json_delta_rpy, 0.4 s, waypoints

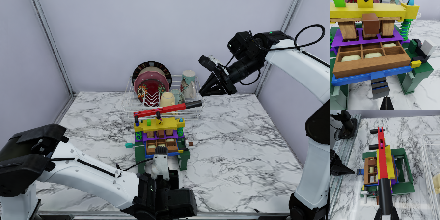R 316 -129 309, -8 79 -60, 100 5 -8, 9. L 158 1 116, 93 -14 -33, -12 -99 9, 0. Camera -186 11 652, 77 -1 -64, 0 -100 2

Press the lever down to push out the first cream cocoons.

{"right": {"position": {"x": -2.2, "y": 10.9, "z": -9.6}, "rotation": {"roll": -2.3, "pitch": -3.8, "yaw": 3.8}}}
